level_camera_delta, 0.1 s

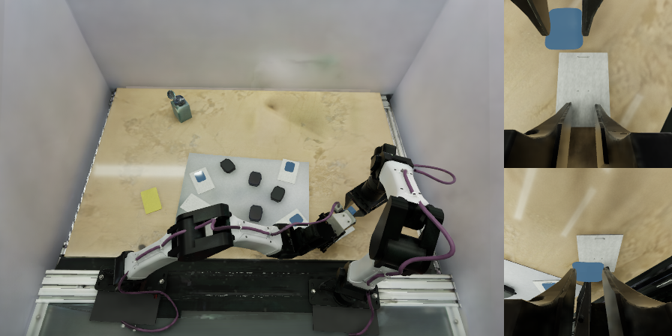R 329 900 376, 0 100 2, 52 2 -85, 31. L 270 946 323, 76 46 46, 52 0 -85, 24. Camera 966, 2 86 50, 100 -2 0

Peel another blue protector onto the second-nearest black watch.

R481488500499495501496 L490456500501494496541
